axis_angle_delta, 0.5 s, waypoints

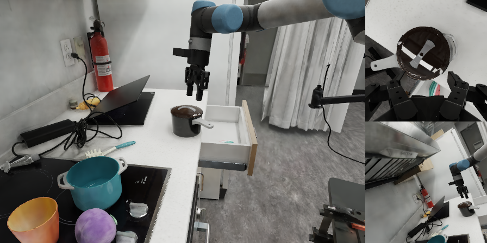R 677 -283 324, 2 18 -98, 76 -64 -10, 66. Camera 375 444 614, 39 -81 -45, -90 -43 0

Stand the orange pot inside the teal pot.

position: 7.7 24.1 -0.6; rotation: -0.98 0.22 -0.01 7.6; gripper: 6.7
